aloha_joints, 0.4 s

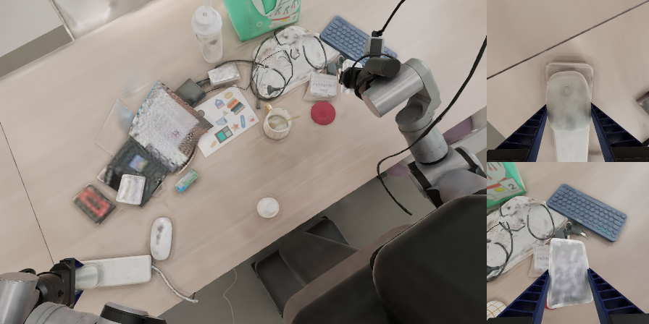R joints -19 -28 -4 -118 -7 101 -47, 413 -385 144, 47 -35 -81, -59 -81 0, 57. L joints -50 55 29 -13 17 75 73, 341 622 58, 5 10 -99, 89 -45 0, 67. Camera 248 114 928, 15 -10 -98, -53 -85 0
[-0.877, 0.963, 0.506, -0.225, 0.292, 1.308, 1.281, 0.65, -0.332, -0.486, -0.067, -2.058, -0.118, 1.766, -0.814, 0.55]

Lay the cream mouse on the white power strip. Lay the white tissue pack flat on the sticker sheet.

[-0.865, 0.952, 0.509, -0.232, 0.294, 1.289, 1.280, 0.54, -0.336, -0.512, -0.023, -2.083, -0.165, 1.757, -0.827, 0.45]
